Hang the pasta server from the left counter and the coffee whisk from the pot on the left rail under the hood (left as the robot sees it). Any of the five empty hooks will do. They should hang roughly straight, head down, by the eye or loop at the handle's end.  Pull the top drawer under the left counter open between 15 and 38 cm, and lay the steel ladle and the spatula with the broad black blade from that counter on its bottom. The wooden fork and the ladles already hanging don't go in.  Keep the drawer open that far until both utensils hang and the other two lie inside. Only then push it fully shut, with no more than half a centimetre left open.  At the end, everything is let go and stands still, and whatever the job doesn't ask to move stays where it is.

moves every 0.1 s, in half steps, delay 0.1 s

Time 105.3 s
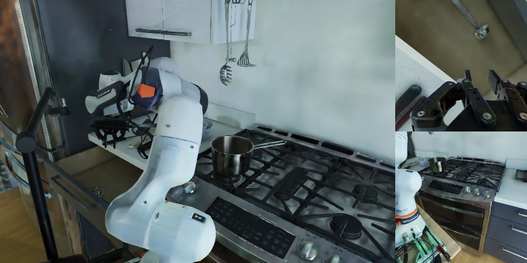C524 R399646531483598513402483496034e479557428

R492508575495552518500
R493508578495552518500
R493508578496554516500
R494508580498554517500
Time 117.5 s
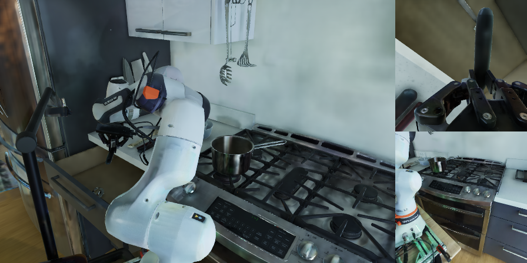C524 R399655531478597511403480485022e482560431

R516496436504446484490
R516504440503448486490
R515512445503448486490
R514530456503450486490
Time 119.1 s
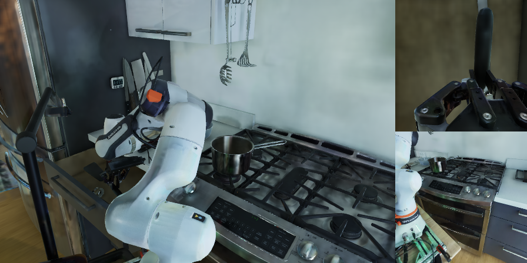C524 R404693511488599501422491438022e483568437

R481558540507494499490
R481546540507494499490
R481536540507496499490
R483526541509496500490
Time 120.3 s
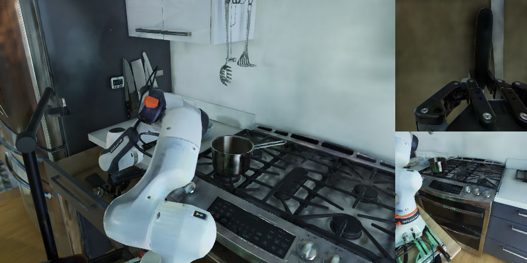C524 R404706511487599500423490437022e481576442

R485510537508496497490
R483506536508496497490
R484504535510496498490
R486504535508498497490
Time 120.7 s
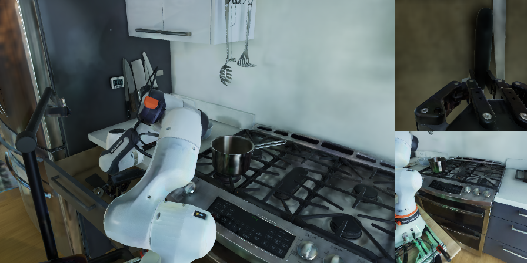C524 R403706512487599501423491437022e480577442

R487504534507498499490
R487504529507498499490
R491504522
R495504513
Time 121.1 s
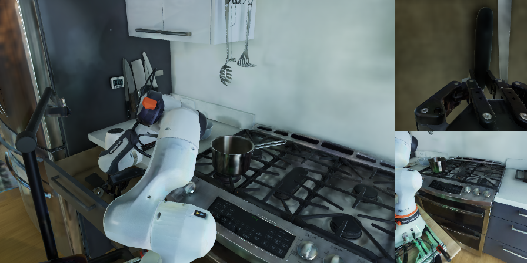C524 R402707515488599503424493435022e479578443

R499502506
hold
hold
R502500496
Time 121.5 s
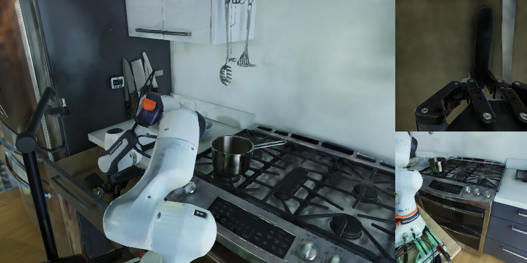C524 R401707516488599504424493436022e478579443

R502500496
R502500496
R502500496
R502500496
R502500496
R502500496
R502500496
R502500496
R502500496
R502500496
R502500496
R502500496
R502500496
R502500496498500499514
R502500496498500499512
R502500496498500499512
R501498498500500500506
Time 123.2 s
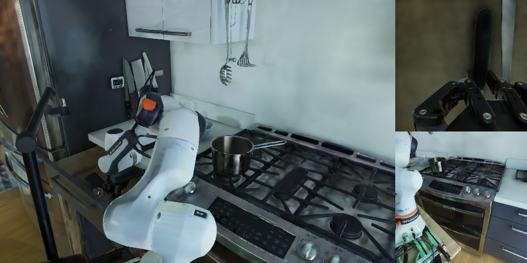C524 R402708515488599503424493436034e479579443

R499496502
R498494504
R498494504
R498494504
R498494504
R498494504
R498494504
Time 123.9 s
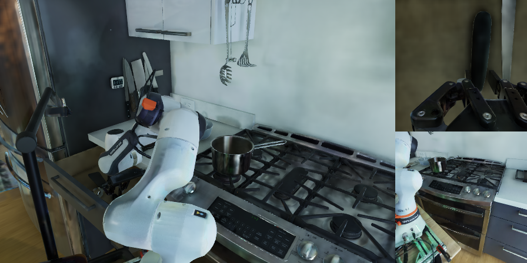C524 R402707516488599504424493436034e479578443

R507452499
R514410494
R521372486
R531352471
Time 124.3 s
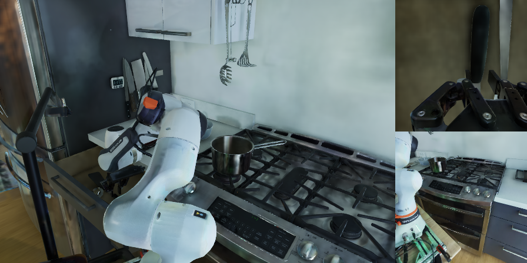C524 R401699518485599506423493436034e481574441

R527348458494498495500
R518350448494496495500
R503372434496494495500
R491392423497492496500
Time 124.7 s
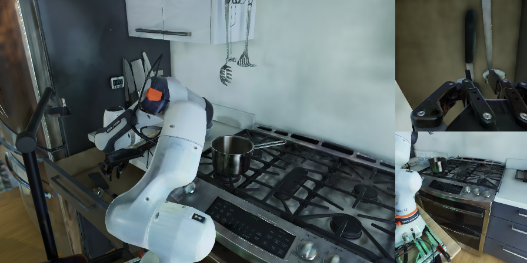C524 R401676515485599506423492437034e484562432

R480426408499490497500
R475452401501488498500e482430427
R482472414503490499500e482442436
R476482417504490502500
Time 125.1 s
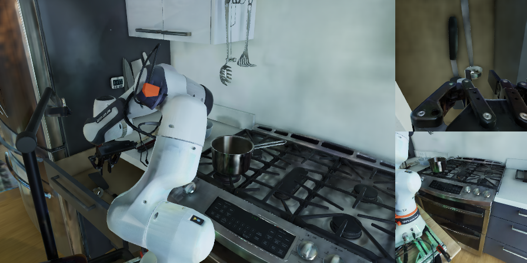C524 R395667503485599506426493434034e483553424

R473486418507488504500
R470490419506488505500
R465492416508490506496
R463492415508490506500
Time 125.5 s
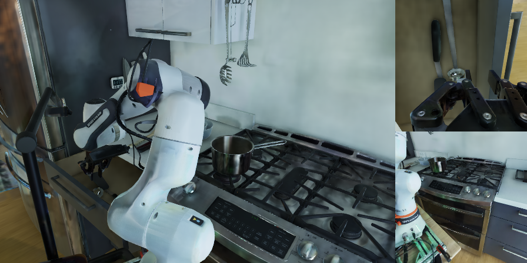C524 R389666492481598508430493429033e480548418

R462492417509492505500
R462496417508492502500
R462500417509492500500
R471500435507494499500
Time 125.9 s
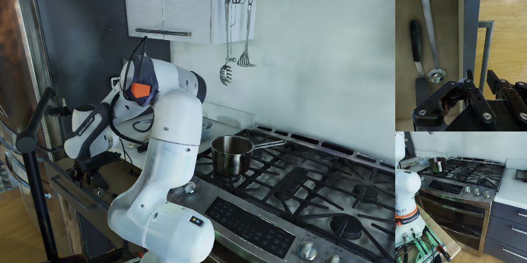C524 R382666479478597510434493425029e478545414

R479518455504498488500
R487534473502500479500
R497550494498500470500
R502556505495502466500
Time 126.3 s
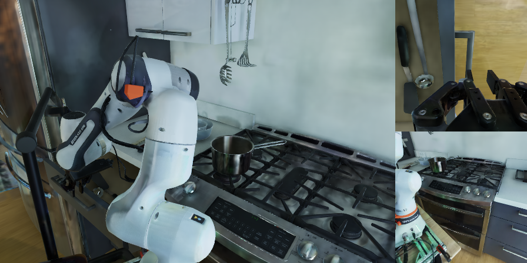C524 R380672471486598510435499424029e473544413

R498552517492502469500
R494550520490502477500
R492546520491502484500
R491542518491502486500
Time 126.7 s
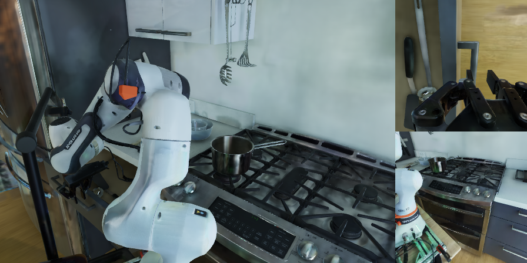C524 R382678472499600508435505424029e468548417

R491536513492500489500
R490528511494500490500
R489524508497500494500
R491524509
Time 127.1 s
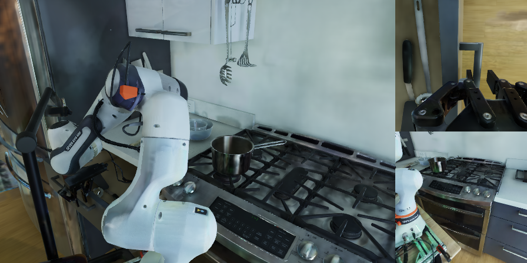C524 R381682472503600505435506424029e467551421

R492524507
R492522507
R490516506
R490512506
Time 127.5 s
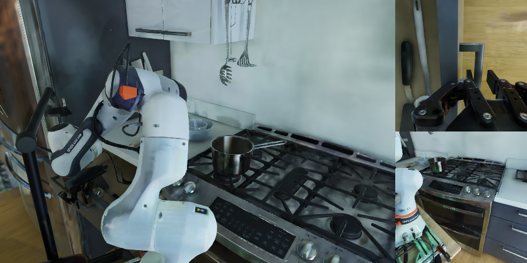C524 R382684472504600505435506424029e466553423

R490508506499500497470
R490506506499500497470
R493506505499500497473
R494506503498500499482
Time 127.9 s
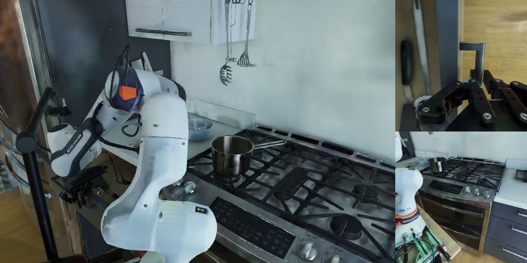C524 R382685473505600506435508425013e466553423

R491506500497500501486
R491506500497500501486
R491506500497500501486
R491506500
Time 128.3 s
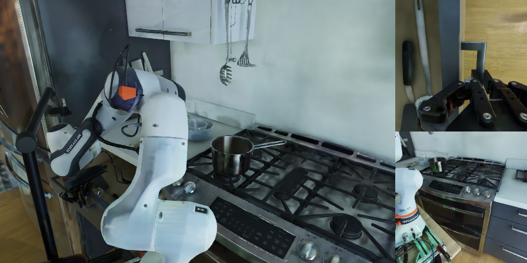C524 R382685473506600506435508425013e465553424

R491506500
R491506500
R491506500
R491506500
R491506500
R491506500
R491506500
R491506500
R491506500
R491506500
R491506500
R500506504499500502490
R509508509503500499490
R517508520506500497490
R525508529511500492490
R539506546515500488490
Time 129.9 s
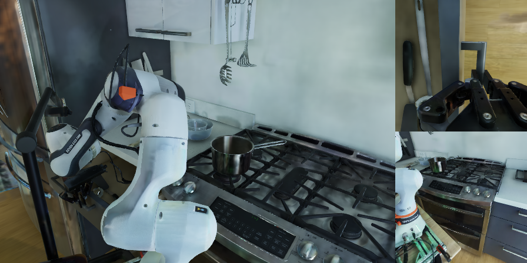C524 R382685473507600507435509425013e465553423

R553506562520500483490
R572506583525500479490
R586506599529500475490
R599504613533500472490
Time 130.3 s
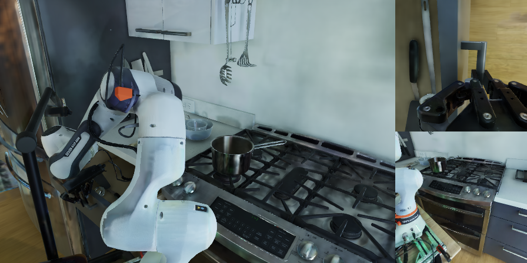C524 R386685479515597517436523426014e462553422

R602504619534500470490
R587504600526500477490
R585502597526500477490
R582502593526500476490
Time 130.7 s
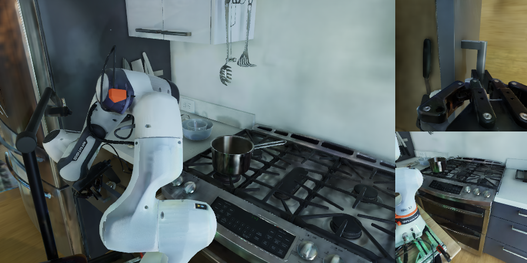C524 R397685491526592530440540431014e461553422

R571502580525500479490
R573502584526500476490
R578502588527500474490
R572500583524500476490
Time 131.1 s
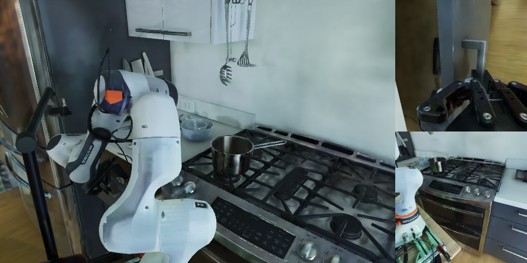C524 R403685499534585541445553436014e459554423

R578500588525502475490
R582500593527502474490
R575500585524502476490
R578500588525502475490
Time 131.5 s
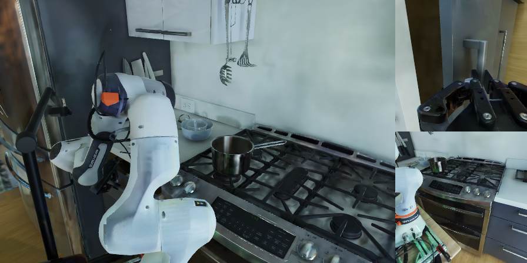C524 R411685508542575551451566443014e457556424

R579500591525502475490
R576500587525502475490
R573498584525502475490
R566500576518502482490
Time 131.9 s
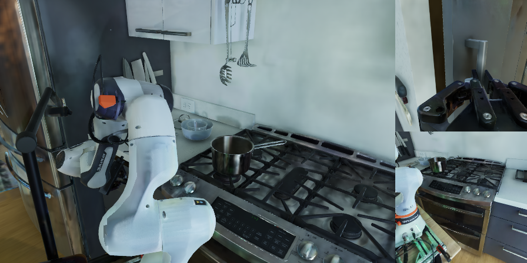C524 R420684518551562560460579453014e456560427

R559500567511502488490
R551500558504502493490
R545500551
R541500546
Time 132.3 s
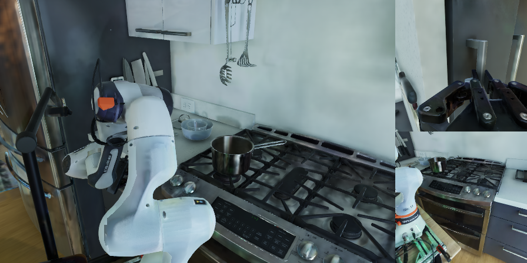C524 R425684524553558562462581456014e455562429

R538500545
R537500542
R535500541
R535500541
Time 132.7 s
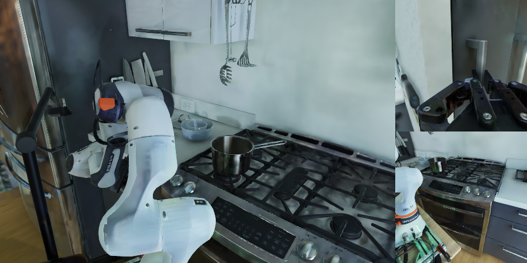C524 R427684526554557562462582457014e456563430

R533500540
R534500538
R532500537
R537500542
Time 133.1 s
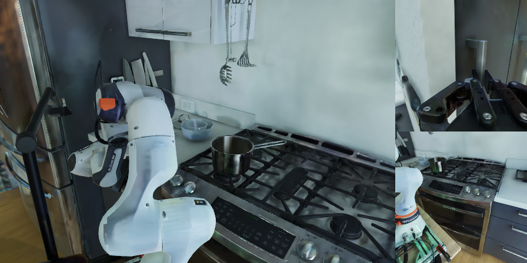C524 R428684527554557562462582457014e456563430

R539500546
R544500550
R546500554
R549500557
R551500561
R551500561
R551500561
R540500548
R532500537
R527500530
R521500525
R518500521
R514500516
R510500512
R505500507
R503500504
R500500500
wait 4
R500502500498498499516
R500504500498498499516
R485488481498498499516
R471474460496500500509
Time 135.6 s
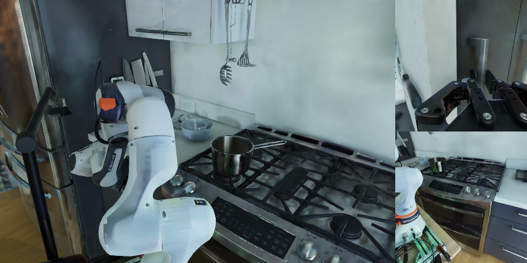C524 R427683528553557563462582457030e456562430

R463458442496500500505
R460444429
R469430425496502498530
R479422424496504498527
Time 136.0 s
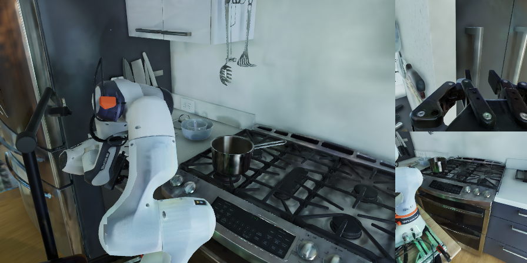C524 R418676523552557563462582457041e455559426

R487416425496504498540
R491414427496504498540
R502440440496504498533
R512466452496504498525
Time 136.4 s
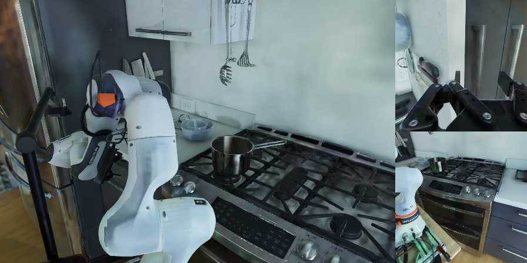C524 R413665517552557564462582457072e455554421

R521490461495504497516
R524504467495504497507
R522506471495504497500
R518502478
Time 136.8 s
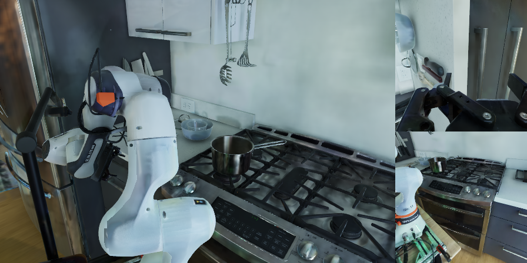C524 R414664514553558563462582456088e456552418

R512496486
R507492495
R503494499
hold
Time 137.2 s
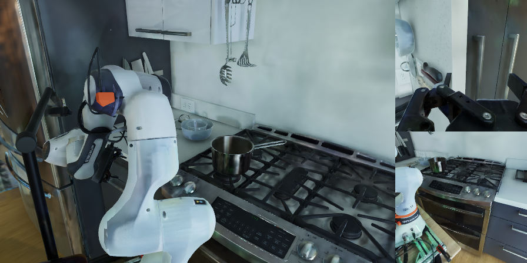C524 R416663513554558562463582456088e456551417

R496502503
R495504502
R495506502
R495504502
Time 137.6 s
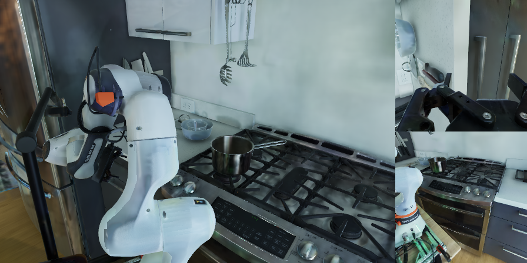C524 R416663512554557562463582456088e456550417

R495504502
R496504503
R496504503
R496504503
R496504503
R496504503
R498504504
R498504504
R499504502
R499504502
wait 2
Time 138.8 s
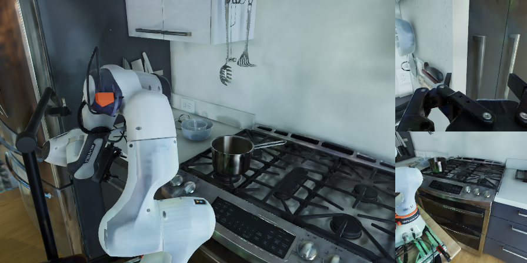C524 R416664512554558562463582456088e456550417

hold
hold
hold
hold
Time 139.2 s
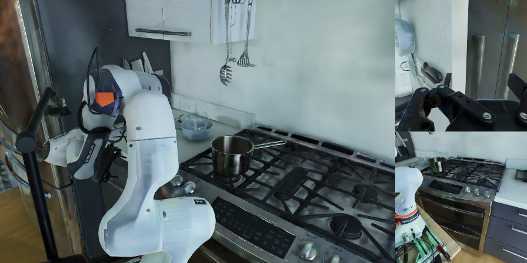C524 R416664513554558562463582456088e456551417

hold
hold
hold
hold
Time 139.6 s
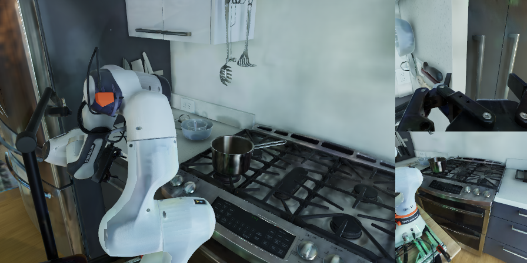C524 R416664513554558562462582456088e456551417

hold
hold
hold
hold
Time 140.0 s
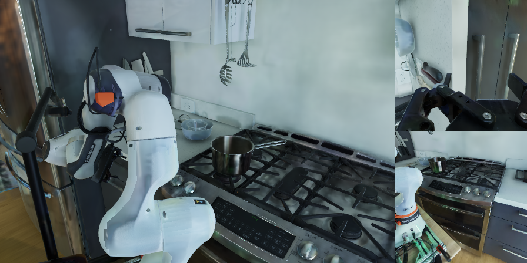C524 R416664513554558562462582456088e456551417

done
